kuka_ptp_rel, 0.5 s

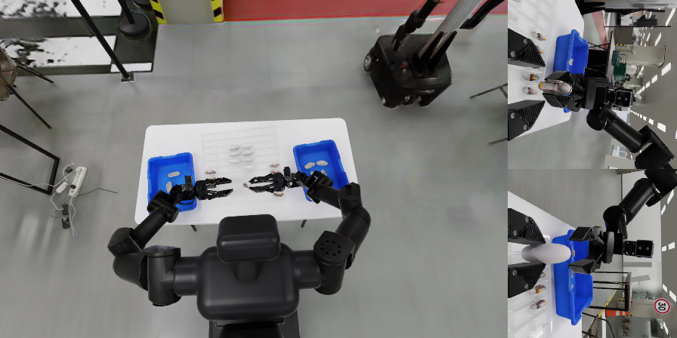R joints -56 -40 107 -65 -63 -45 47, 385 -23 154, -2 99 -16, 100 2 -1, 22. L joints -21 49 -53 -81 47 -23 -54, 381 75 175, 13 -99 -10, -99 -14 9, 40. Camera 6 -22 1328, 37 -2 -93, -5 -100 0

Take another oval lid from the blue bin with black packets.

R: PTP_REL {A1 -11.78, A2 -3.96, A3 4.10, A4 -10.36, A5 6.69, A6 16.93, A7 -6.88}
R: GRIP(0.0)
L: PTP_REL {A1 5.02, A2 16.26, A3 1.79, A4 -14.26, A5 7.73, A6 10.28, A7 13.06}
L: GRIP(40.5)
